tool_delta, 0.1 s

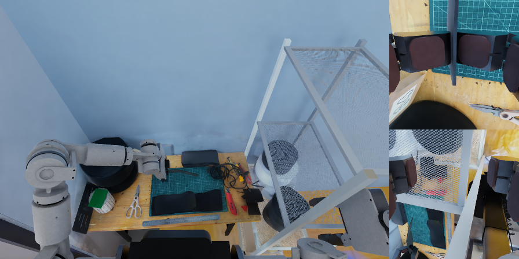R 465 778 221, -1 96 27, 2 27 -96, 101. L -165 1096 584, 4 97 24, 8 24 -97, 4. Camera 1195, 1 77 64, 100 -1 0

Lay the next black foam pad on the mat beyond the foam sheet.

R499498499500500500500 L498504506500500500512
